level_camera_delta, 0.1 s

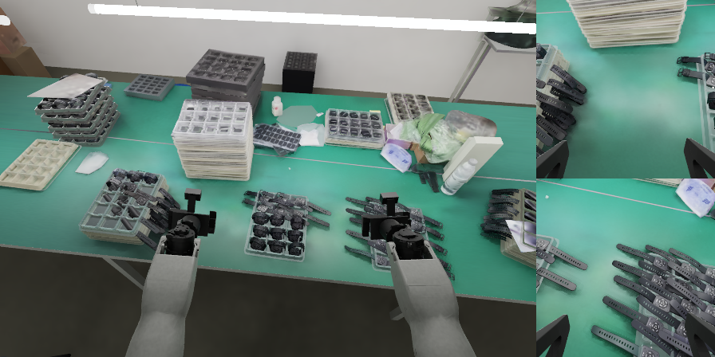R 351 734 430, 7 63 77, 99 -12 0, 90. L -230 728 440, -9 63 78, 99 16 -2, 89. Base. Camera 1001, 0 78 63, 100 0 0

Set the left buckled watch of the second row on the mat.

R500500500500500500499 L500500500500500500501 B510498500
